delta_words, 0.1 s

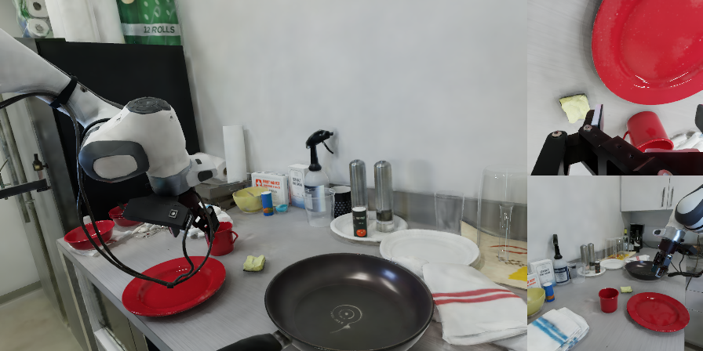R -203 294 688, -1 92 39, -93 -15 33, 84. Camera 441, -3 23 97, 99 12 0

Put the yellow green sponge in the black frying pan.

R right 41 down 15 away 23 tipaway 3 ccw 2 tipright 4
